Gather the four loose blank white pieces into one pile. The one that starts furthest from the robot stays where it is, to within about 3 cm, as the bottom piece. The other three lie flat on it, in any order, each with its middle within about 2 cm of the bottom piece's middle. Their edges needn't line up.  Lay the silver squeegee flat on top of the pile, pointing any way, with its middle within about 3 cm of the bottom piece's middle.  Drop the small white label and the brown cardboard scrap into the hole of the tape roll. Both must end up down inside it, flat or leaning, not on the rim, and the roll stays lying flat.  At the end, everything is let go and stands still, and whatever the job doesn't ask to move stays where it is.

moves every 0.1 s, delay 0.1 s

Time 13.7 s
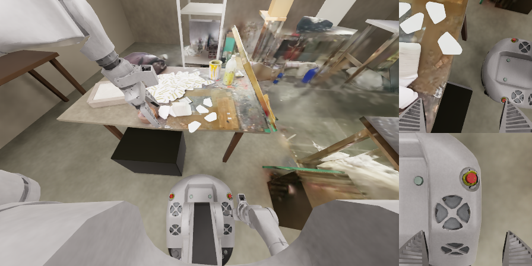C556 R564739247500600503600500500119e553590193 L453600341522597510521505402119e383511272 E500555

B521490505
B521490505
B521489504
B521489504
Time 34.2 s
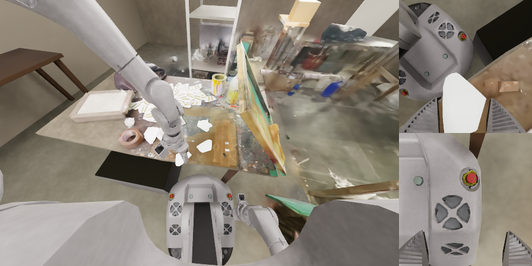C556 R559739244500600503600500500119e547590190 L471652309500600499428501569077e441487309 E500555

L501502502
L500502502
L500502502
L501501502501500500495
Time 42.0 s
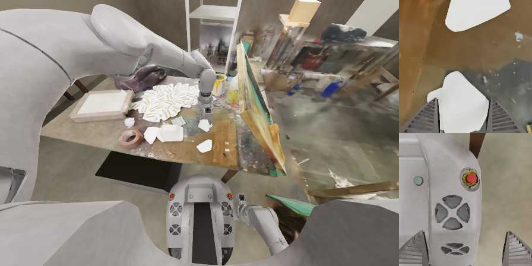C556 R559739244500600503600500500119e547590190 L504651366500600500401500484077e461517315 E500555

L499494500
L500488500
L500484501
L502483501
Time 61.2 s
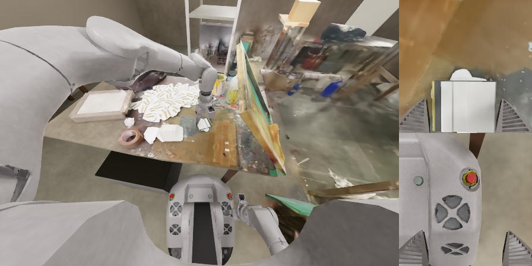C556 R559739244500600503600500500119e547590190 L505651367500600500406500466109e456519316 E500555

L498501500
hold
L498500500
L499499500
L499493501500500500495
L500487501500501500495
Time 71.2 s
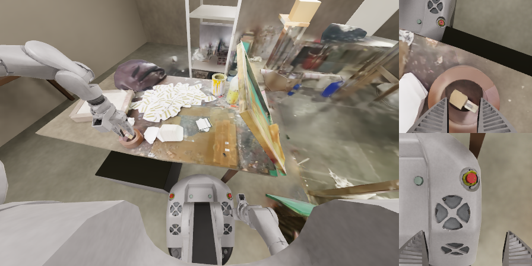C556 R558739244500600503600500500119e547590190 L393640337500600500401500486050e381505277 E500555

Le503496504
L499500503
hold
hold
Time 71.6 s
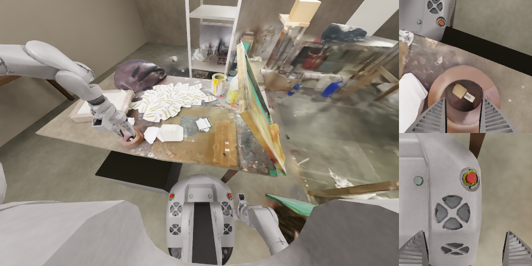C556 R558739244500600503600500500119e547590190 L393640337500600500401500486053e382504278 E500555

hold
L500494500500500500495
L500488500500500500495
L502485499500500499492
L502485497499500499492
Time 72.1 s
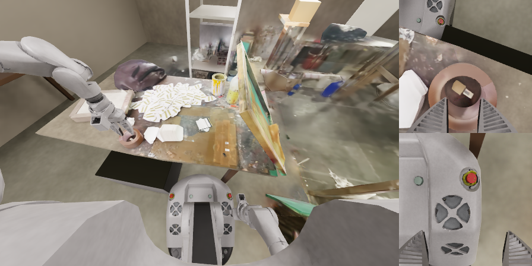C556 R558739244500600503600500500119e547590190 L393637338499600501401499485047e382503277 E500555

L503485497499500499493e503486498
L502485498e504484499
L502486505
L503493504
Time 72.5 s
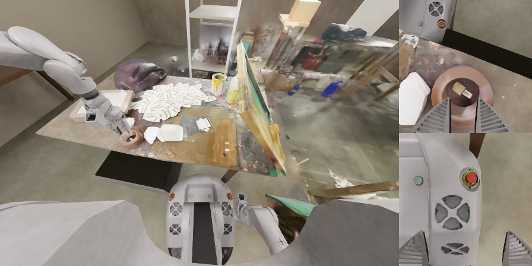C556 R558739244500600503600500500119e547590190 L393632337500600500401499485039e382500276 E500555

L503499499
L503500498
L502500498
L502500498
L502500498
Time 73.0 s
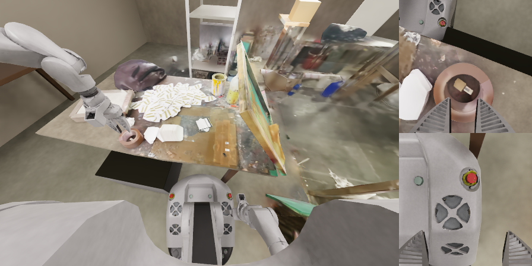C556 R558739244500600503600500500119e547590190 L393631337500600500401500485039e382499276 E500555

hold
hold
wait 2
L505502499500503501500e501500502
L520506499500510502500e505499508
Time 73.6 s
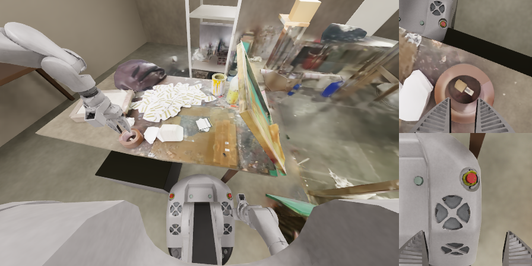C556 R558739244500600503600500500119e547590190 L394631337500600500401500486039e383499277 E500555

L538512499500519504500e510499518
L560518494499527505500e516501527
L576524483499533504500e520504532
L586527470498536501500e522508534
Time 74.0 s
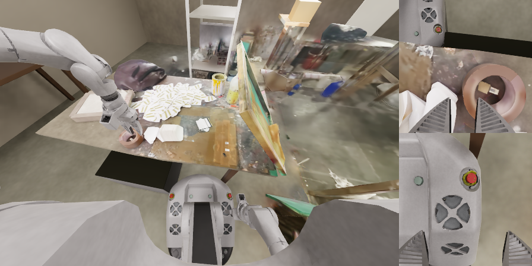C556 R559739244500600503600500500119e547590190 L412635335495600500401495515039e387498283 E500555

L590525461498536498500e523511533
L584522454498532496500e522513529
L569516456499526496500e518512523
L544509470500516497500e512508514
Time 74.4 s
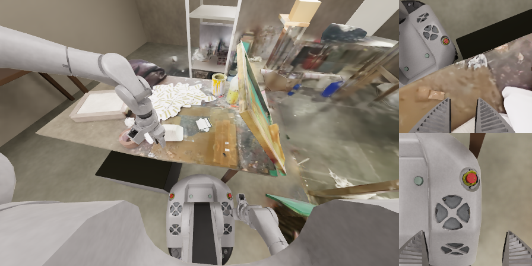C556 R559739244500600503600500500119e547590190 L445643321498600500418498557039e395502294 E500555

L519505488500507498500e505504506
L505502501
L501500504
L501500503
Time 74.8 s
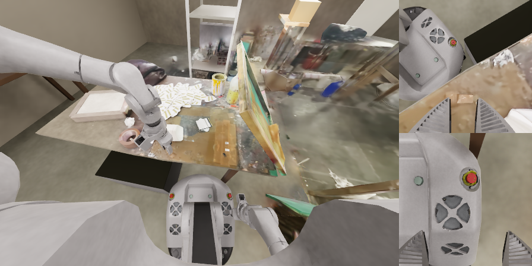C556 R559739244500600503600500500119e547590190 L453645315500600499424501565039e397503297 E500555

L501500503
L500500503
L500500502
hold
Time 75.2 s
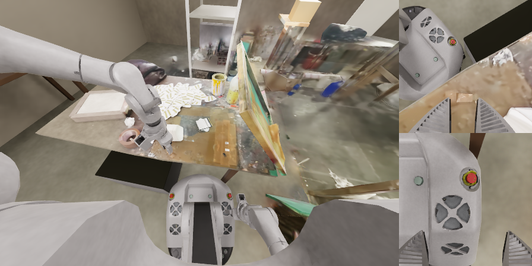C556 R559739244500600503600500500119e547590190 L453645315500600500425500566039e397503297 E500555

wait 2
L500506500
L500512500
L501515499
L502515499
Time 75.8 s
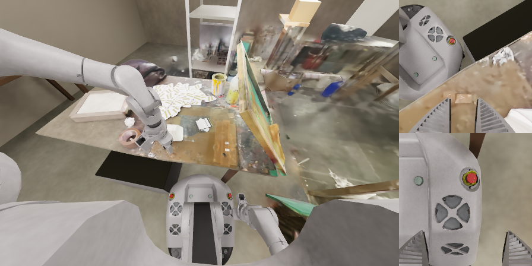C556 R559739244500600503600500500119e547590190 L453648316500600500425500566039e397505298 E500555

L501513498
L501510498
L500507499
L500505499
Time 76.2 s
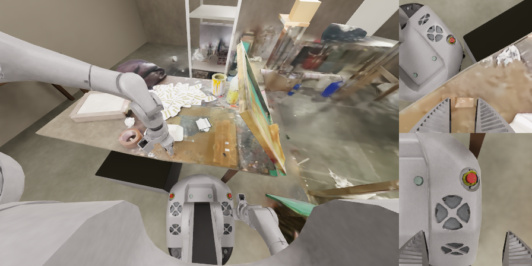C556 R559739244500600503600500500119e547590190 L453652316500600500424500566039e398508299 E500555

L500503499
L500503499
L499502500
L500502499
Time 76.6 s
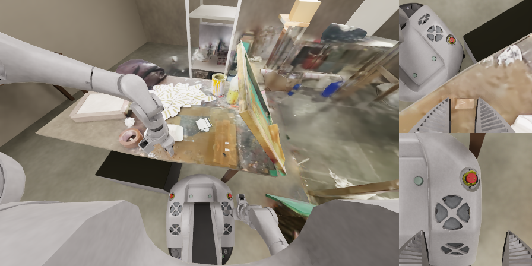C556 R559739244500600503600500500119e547590190 L453653316500600500424500566039e399508300 E500555

L500501499500500500495
L499501499500500500495
L499501499500500500492
L499501498499500500492
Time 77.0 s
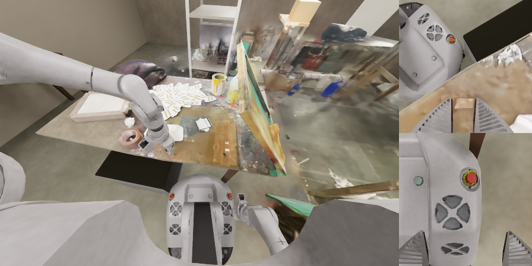C556 R559739244500600503600500500119e547590190 L453653316501600501425500566033e399508300 E500555

L499501499500500501492
L499501499500500501492
L499501498500500500495
L499501498499500500495
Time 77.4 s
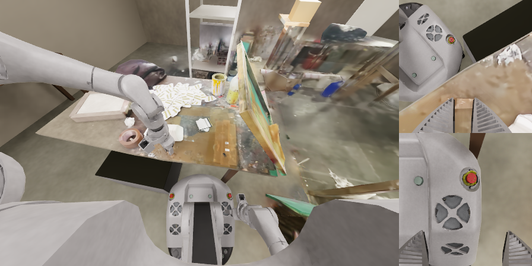C556 R559739244500600503600500500119e547590190 L453653316500600501425500566027e399508300 E500555

L499497498499500500506
L500493498
L500488498
L499485499
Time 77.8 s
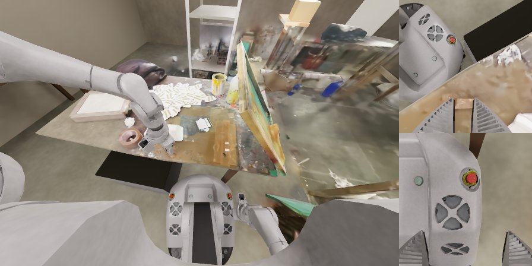C556 R559739244500600503600500500119e547590190 L453651316501600500425500566027e399507299 E500555

L499484500
L499484500
L500484500
L500483501
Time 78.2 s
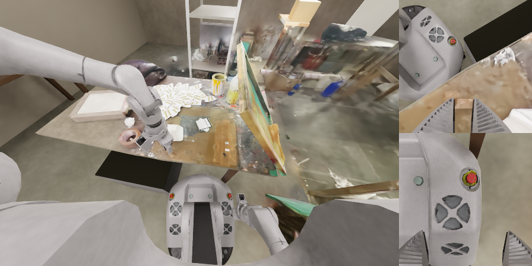C556 R559739244500600503600500500119e547590190 L453646315500600500424500566027e398504298 E500555

L500483501
L500483501
L500490500
L500495500
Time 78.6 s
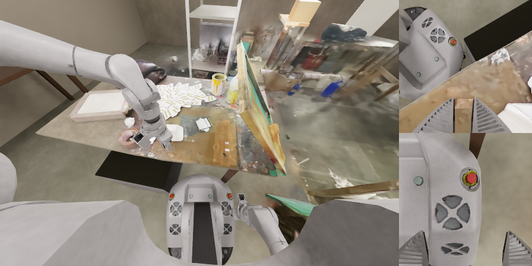C556 R559739244500600503600500500119e547590190 L453640315500600500424500566027e397501296 E500555

hold
hold
hold
hold
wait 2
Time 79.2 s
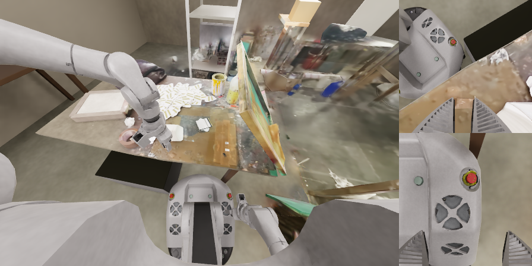C556 R559739244500600503600500500119e547590190 L453640315500600500425500566027e396500295 E500555

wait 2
L494500506500497500500e498500498
L477499520501490501500e492500492
L453498536501481502500e485500485
L432495545501474502500e480501479
L417493545501469502500e477502474
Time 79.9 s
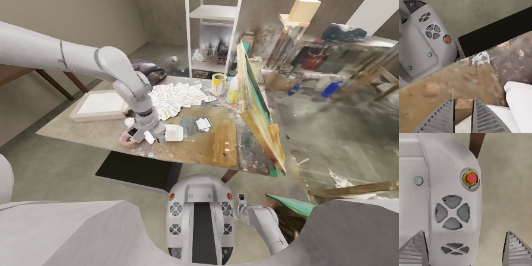C556 R559739244500600503600500500119e547590190 L441639325498600501414498552027e393500291 E500555

L410492536501467500500e476504471
L410493522500467499500e478505470
L420493511500470498500e481506472
L438496502500476497500e485506477
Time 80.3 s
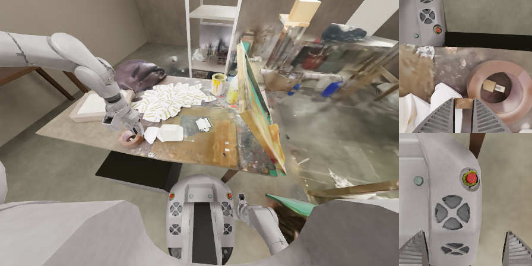C556 R559739244500600503600500500119e547590190 L407636337498600500401498511027e385501281 E500555

L461498498500485498500e491504485
L484499498500494499500e496502493
L496500499
L499501499
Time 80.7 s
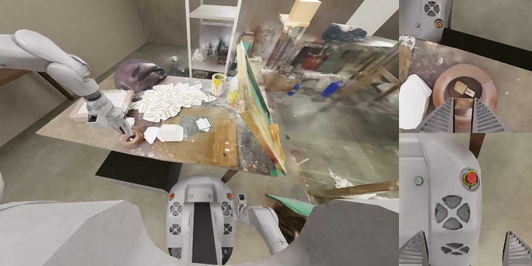C556 R558739244500600503600500500119e547590190 L394635337500600500400500493027e381503276 E500555

hold
L498501500
L498501500
L498501500
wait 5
L500506499
L500512499
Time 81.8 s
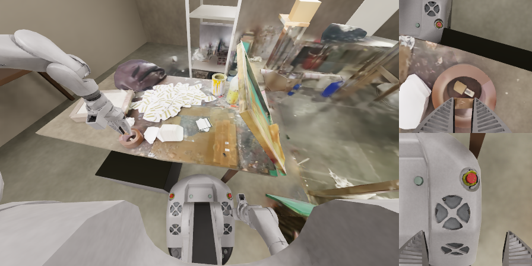C556 R558739244500600503600500500119e547590190 L393635337500600500400500493027e381503276 E500555

L501509500
L501508502
L501509503e505495508
L500509503e506494509
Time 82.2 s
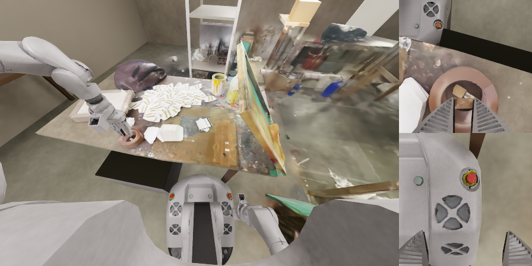C556 R558739244500600503600500500119e547590190 L393639335500600499400500493027e381504277 E500555

L500504508
L500505506
L500507502
L500507502
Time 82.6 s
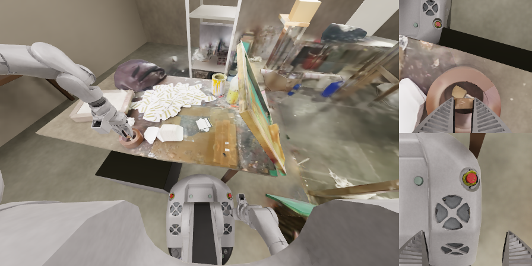C556 R558739244500600503600500500119e547590190 L393642336500600500400500493027e383503279 E500555

L500504502500500500514
L500501503500500500509e503496504
L500500503501500500506
L500498505
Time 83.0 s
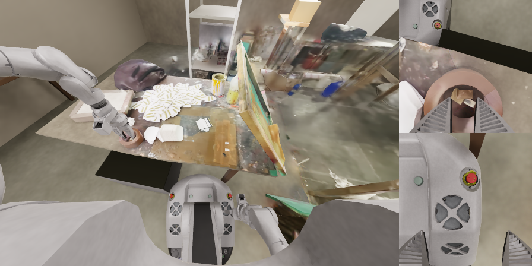C556 R558739244500600503600500500119e547590190 L393644336500600499400500493036e383503280 E500555

L501499504
L500500502
L500494502
L500488501
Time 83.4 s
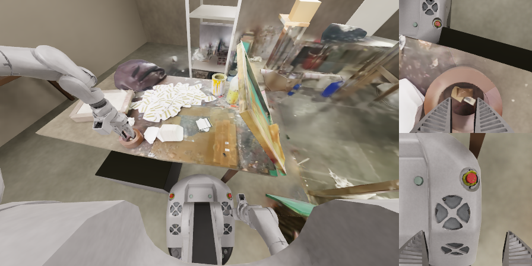C556 R558739244500600503600500500119e547590190 L393643337500600500400500493036e383503280 E500555

L502490499
L502490499499500500540e503490501
L502488498499500500540e504488500
L502488503501500499540
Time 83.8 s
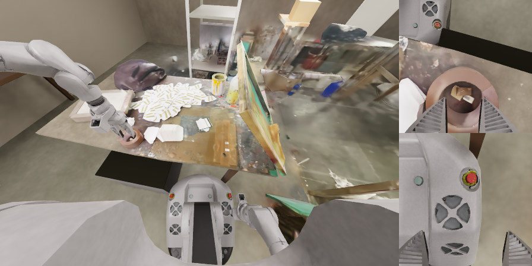C556 R558739244500600503600500500119e547590190 L393640336499600500400499493062e383501279 E500555

L502494502501500499530
L501499498500500500521
L500500498499500500509
hold
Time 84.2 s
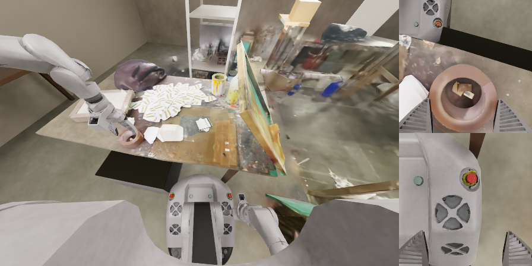C556 R558739244500600503600500500119e547590190 L393637337500600501400500493100e384499279 E500555

L502500499
L502500499
hold
hold
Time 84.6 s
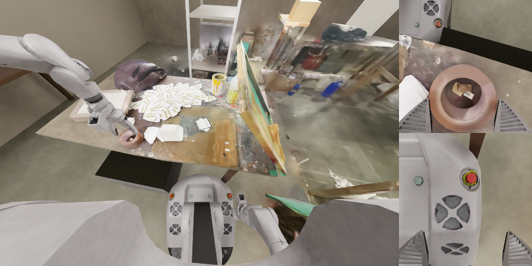C556 R558739244500600503600500500119e547590190 L393637337500600500400500493101e384499279 E500555

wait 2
L504495494498501501500e501496500
L510482479494504502500e504486499
L512465462490508505500e508474497
L510453455489511507500e510467494
L504451459490511507500e510467491
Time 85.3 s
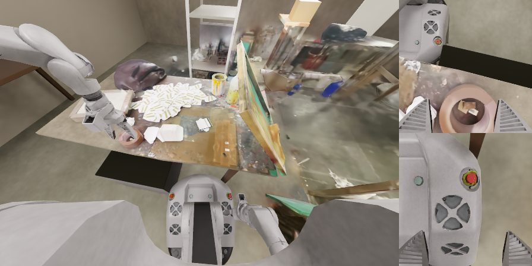C556 R558739244500600503600500500119e547590190 L397629324496599489400496499101e386494279 E500555

L499464473494508506500e508476493
L497483490498504503500e504488496
L498495499
hold
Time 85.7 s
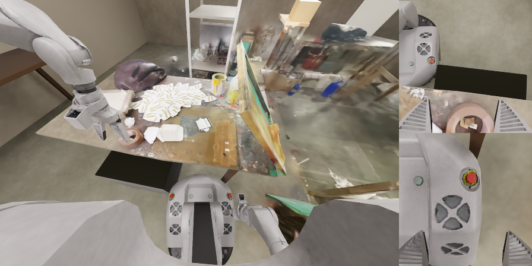C556 R558739244500600503600500500119e547590190 L398618315489598482401491509101e388485276 E500555

L498500501
L498500501
hold
hold
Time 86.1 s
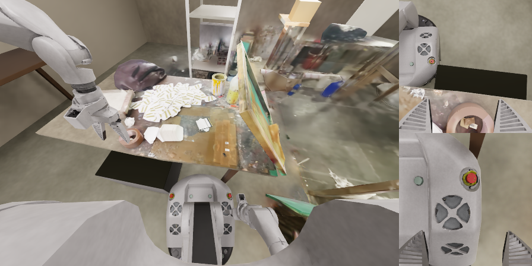C556 R558739244500600503600500500119e547590190 L398618315489598481401491509101e389485276 E500555

hold
hold
hold
hold
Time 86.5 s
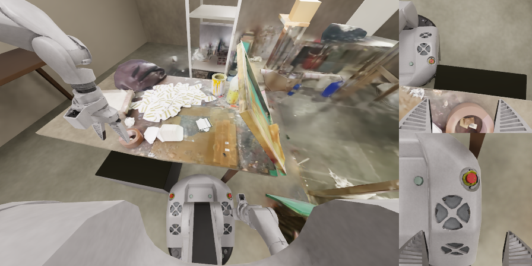C556 R558739244500600503600500500119e547590190 L398618315489598482401490509101e389485276 E500555

hold
hold
hold
hold
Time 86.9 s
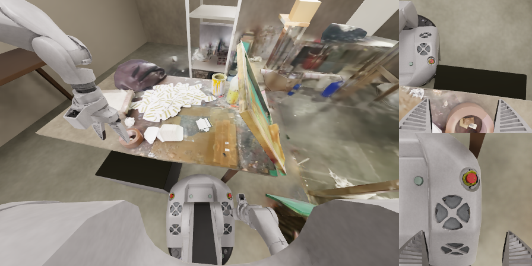C556 R558739244500600503600500500119e547590190 L398618315489598482401490509101e389485276 E500555

done
